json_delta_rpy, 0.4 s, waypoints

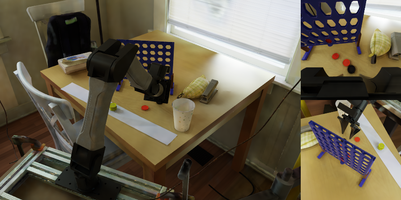R 497 -46 33, 80 12 -59, 14 -99 -1, 53. Camera -405 -364 726, 75 30 -59, 37 -93 0

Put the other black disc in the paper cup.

{"arm": {"position": {"x": 24.9, "y": 2.1, "z": -9.2}, "rotation": {"roll": -0.5, "pitch": -0.4, "yaw": -0.2}}}
